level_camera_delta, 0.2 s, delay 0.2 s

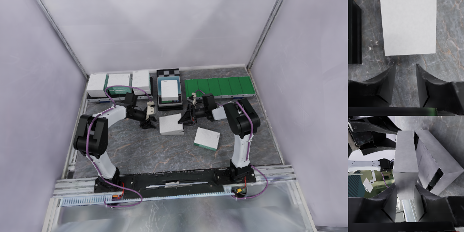R 22 892 474, -97 24 -5, 23 97 9, 30. L -121 902 473, 84 55 1, 2 -1 -100, 39. Camera 968, -1 87 50, 100 2 0

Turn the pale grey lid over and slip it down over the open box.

R504513501501502508470 L500500500500500500501
